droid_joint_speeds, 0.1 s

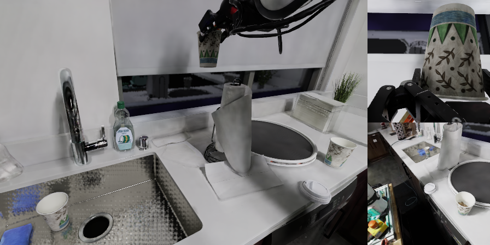R joints 10 7 8 -97 -19 151 23, 738 222 469, 73 9 -68, -12 99 0, 80. Camera 140 560 468, 83 -36 -42, -37 -93 5

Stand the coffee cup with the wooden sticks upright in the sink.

[0.37, 0.14, 0.04, -0.01, -0.69, -0.15, 0.96, 0.11]
